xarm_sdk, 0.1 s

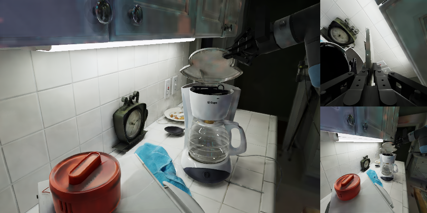R 503 -166 432, 86 -32 -40, 16 -58 80, 6. Camera 366 556 498, 44 -83 -35, -88 -48 3
arm.set_servo_cartesian([502.5, -166.3, 432.4, 116.7, -26.2, 56.9])
arm.set_gripper_position(61)

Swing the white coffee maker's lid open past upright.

arm.set_servo_cartesian([497.5, -163.8, 429.7, 116.8, -26.2, 56.8])
arm.set_gripper_position(4)
